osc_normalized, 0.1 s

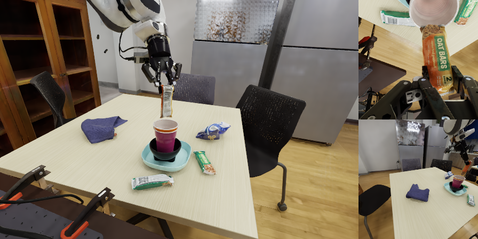R 517 -130 278, -44 -38 -81, 65 -76 0, 36. Camera 1 -341 440, 86 27 -43, 32 -95 4

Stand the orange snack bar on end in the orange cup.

[0.001, -0.002, -0.059, -0.004, 0.006, 0.006, 1.00]
